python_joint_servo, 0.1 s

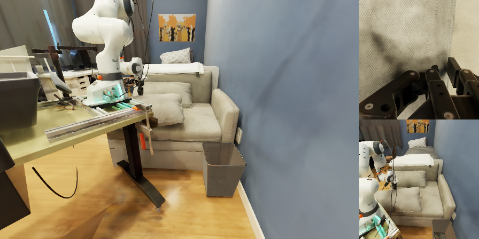R joints 48 43 -4 -130 19 175 73, 377 324 644, 4 1 -100, 71 70 4, 20. Camera -335 -829 991, 67 63 -40, 68 -73 0
arm.servo_j([0.840, 0.752, -0.065, -2.270, 0.334, 3.060, 1.267])
arm.gripper.move(0.020)

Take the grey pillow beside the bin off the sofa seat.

arm.servo_j([0.831, 0.774, -0.065, -2.261, 0.338, 3.026, 1.265])
arm.gripper.move(0.000)
